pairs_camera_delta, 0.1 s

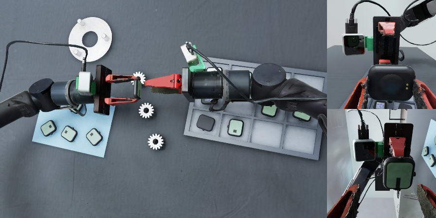R -17 -44 688, -98 0 22, 21 15 97, 53. L -67 -43 716, 94 -3 -33, -3 99 -16, 43. Camera 852, -21 -15 -97

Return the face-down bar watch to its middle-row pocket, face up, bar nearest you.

R: position x=-5 y=+1 z=+5 rotation rx=+0.0 ry=+0.1 rz=+0.3 grip=+1 | L: position x=-1 y=+0 z=-2 rotation rx=+0.1 ry=+0.2 rz=+0.0 grip=-13
